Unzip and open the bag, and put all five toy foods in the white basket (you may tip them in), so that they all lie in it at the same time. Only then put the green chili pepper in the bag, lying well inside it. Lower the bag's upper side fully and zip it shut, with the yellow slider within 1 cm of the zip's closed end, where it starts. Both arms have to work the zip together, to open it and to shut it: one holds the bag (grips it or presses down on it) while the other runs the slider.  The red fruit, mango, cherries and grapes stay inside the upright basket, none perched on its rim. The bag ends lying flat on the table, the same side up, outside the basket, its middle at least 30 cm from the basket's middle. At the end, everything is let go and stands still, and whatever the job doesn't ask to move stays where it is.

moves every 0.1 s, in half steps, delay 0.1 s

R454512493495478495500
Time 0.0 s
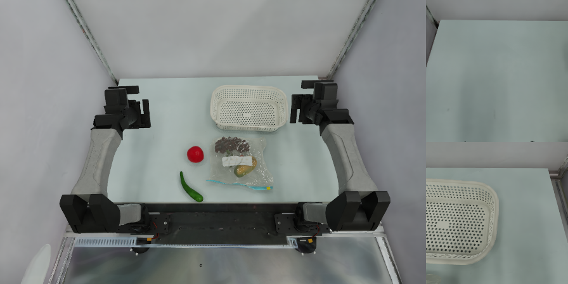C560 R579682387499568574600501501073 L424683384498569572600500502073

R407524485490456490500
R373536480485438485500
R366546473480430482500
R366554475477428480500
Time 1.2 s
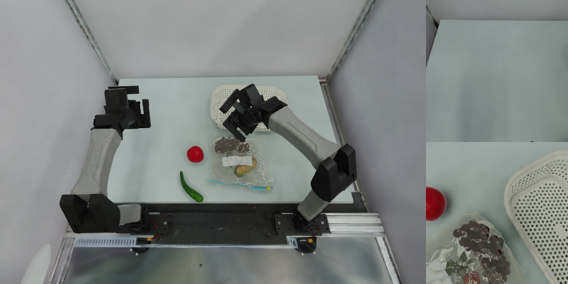C560 R517696377460587530550493587073 L424683384498569572600500502073

R363556472480424482500
R363556472480422484500
R363558472480422484500
R406546479488444490500
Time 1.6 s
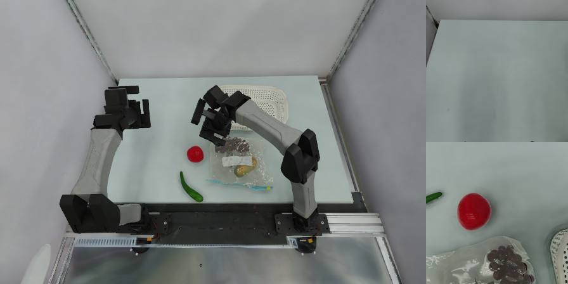C560 R495701373463593505514500599073 L424683384498569572600500502073

R448536488493466497500
R488524490495484497500
R497520496495492497500
R499524494493494495500
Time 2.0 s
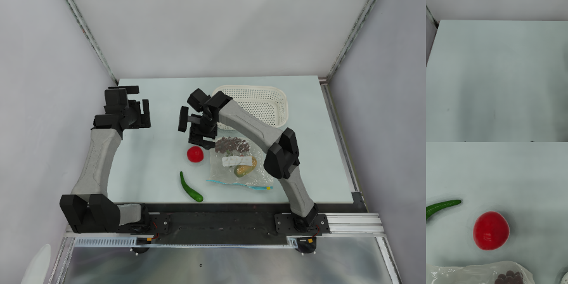C560 R488703371462593500501500600073 L424683384498569572600500502073

R501526494493494495500
R499524494493496495500
R501522496495498497500
R502514498
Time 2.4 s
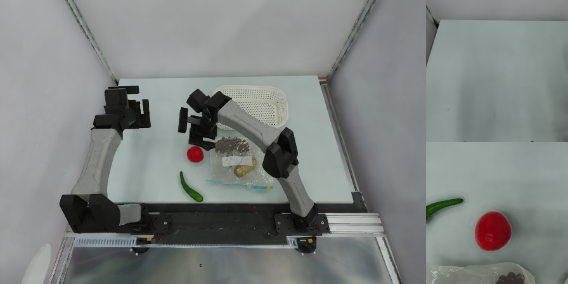C560 R488705371463593497498502600073 L424683384498569572600500502073

R502506498
R502504498
R502504500
R502504500
R502504500
R504504497
hold
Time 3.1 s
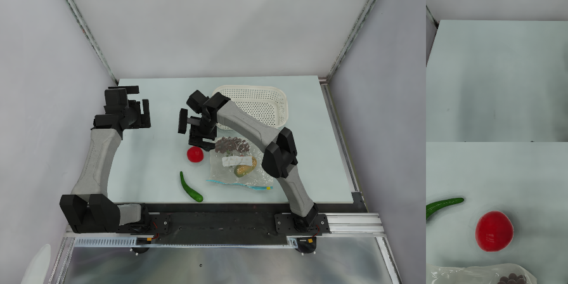C560 R488706370464593496498503600073 L424683384498569572600500502073

hold
R500494500
R500494502
R475510499
R448526497
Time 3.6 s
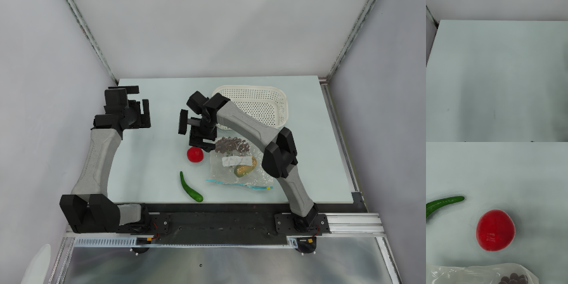C560 R488707370464593496498504600073 L424683384498569572600500502073

R453526498
R441538492
R433540494
R438546499
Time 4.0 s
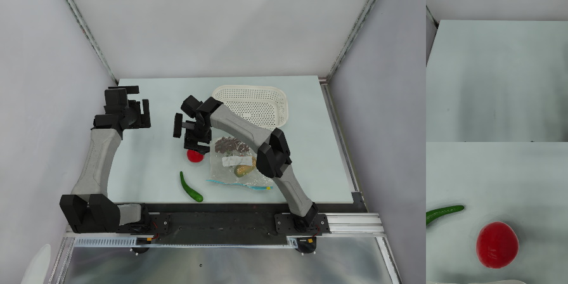C560 R480713369464593495497505600073 L424683384498569572600500502073

R455556499
R479560498
R497568496498504492500
R509558494498504490500
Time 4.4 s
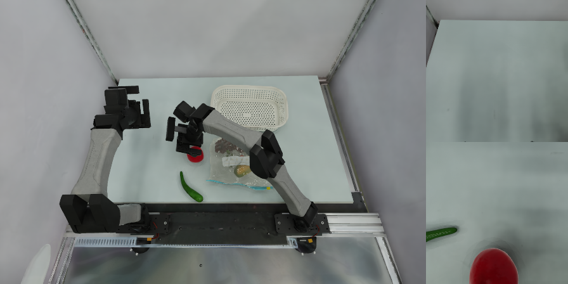C560 R474720370461592496497503600073 L424683384498569572600500502073

R505550495498504492500
R505546495498502492500
R503544495499502494500
R503544495499502494500
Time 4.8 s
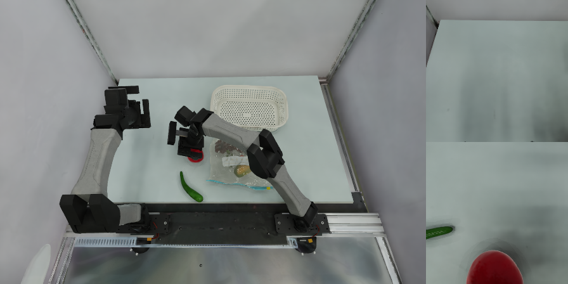C560 R474725370461592496497503600073 L424683384498569572600500502073

R505542495498502492500
R505532495498502492500
R504532497499502494500
R504536497499502494500
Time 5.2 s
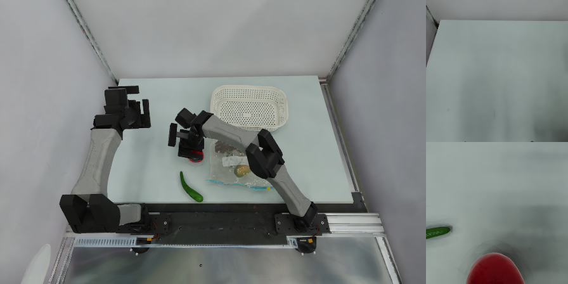C560 R474727370462592496497503600073 L424683384498569572600500502073

R505540495498502492500
R505540495498502492500
R505534495498502492500
R505530495498502492500
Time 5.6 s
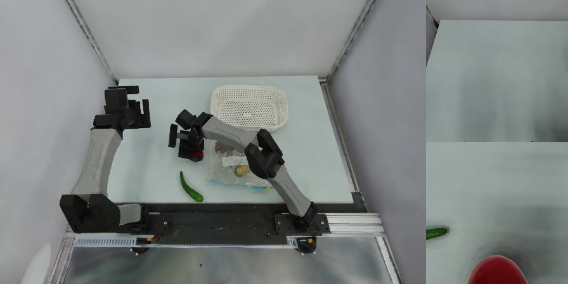C560 R474730370461592496497503600073 L424683384498569572600500502073

R505526495498502492500
R505524495499502494500
R505524495499502494500
R505524495498502492500
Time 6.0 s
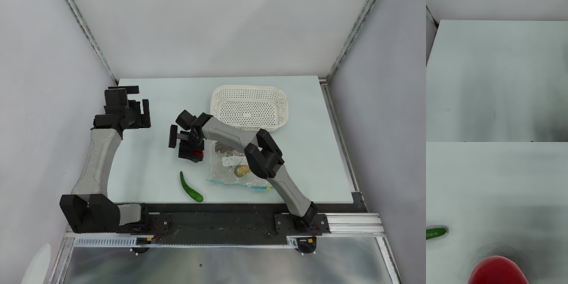C560 R474731370462592496497503600073 L424683384498569572600500502073

R504518497499502494500
R502512498
hold
R498494498
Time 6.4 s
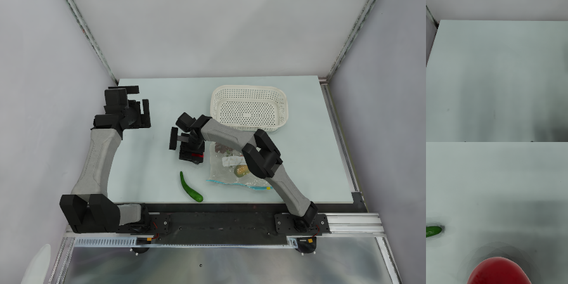C560 R475734369464593496498504600073 L424683384498569572600500502073

R498494500
R498494500
R498494500
R498494500
R498494500
R498494502
R498494500
R496494503
R496494503502500502492
R496494503502500502492
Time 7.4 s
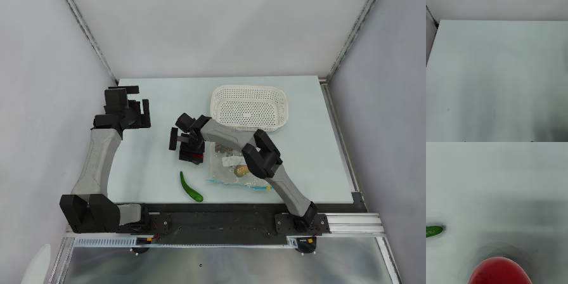C560 R475734369465594495498504600067 L424683384498569572600500502073

R496494503502500502483
R496494503502500502483
R496494503502500502483
R496496503502500502483
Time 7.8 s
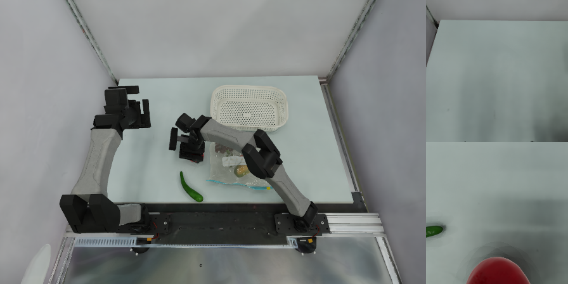C560 R475734369465594496498504600057 L424683384498569572600500502073

R496494503500500502492
R498496502500500502492
R496496503500500502492
hold
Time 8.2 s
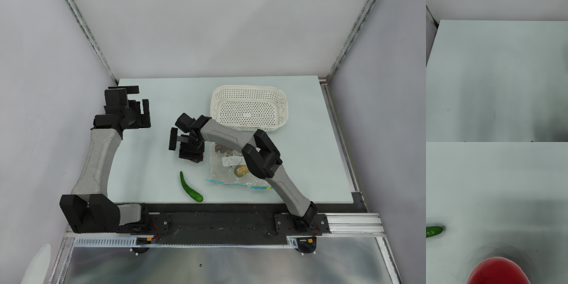C560 R475734369465594496498504600057 L424683384498569572600500502073

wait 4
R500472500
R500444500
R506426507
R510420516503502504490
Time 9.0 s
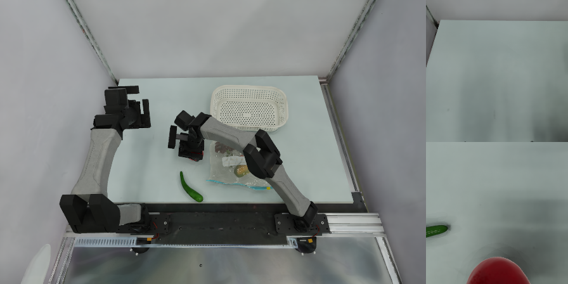C560 R475727369465594496498504600057 L424683384498569572600500502073

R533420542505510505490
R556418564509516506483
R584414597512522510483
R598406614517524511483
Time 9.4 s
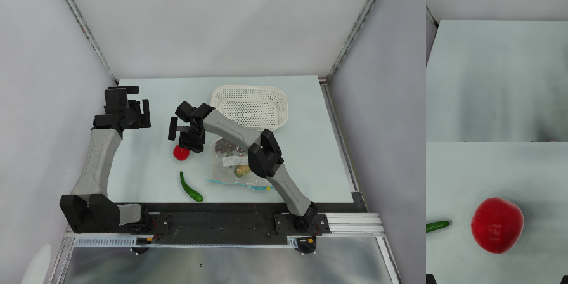C560 R480718376464593499505503600020 L424683384498569572600500502073

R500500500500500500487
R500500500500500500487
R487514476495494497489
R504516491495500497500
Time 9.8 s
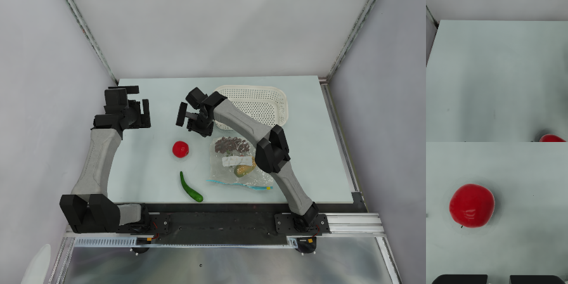C560 R482713381461592504508499600002 L424683384498569572600500502073

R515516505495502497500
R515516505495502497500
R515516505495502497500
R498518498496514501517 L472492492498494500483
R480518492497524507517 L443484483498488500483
